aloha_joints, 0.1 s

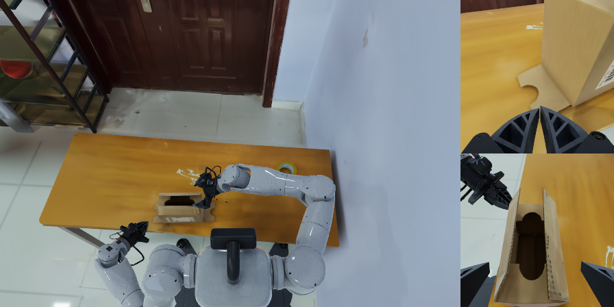R joints -7 -65 -10 -98 69 29 18, 357 167 237, -1 74 -67, 100 2 0, 89. L joints 122 -75 -137 -97 -1 8 -67, 275 424 72, 75 -33 -58, -41 -91 0, 11. Camera -130 -1 1424, 51 1 -86, 1 -100 -1
[2.127, -1.313, -2.387, -1.688, -0.011, 0.137, -1.172, 0.13, -0.127, -1.133, -0.169, -1.718, 1.208, 0.515, 0.313, 1.00]

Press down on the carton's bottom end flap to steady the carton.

[2.075, -1.327, -2.317, -1.660, 0.030, 0.135, -1.119, 0.12, -0.148, -1.179, -0.171, -1.688, 1.209, 0.513, 0.287, 1.00]
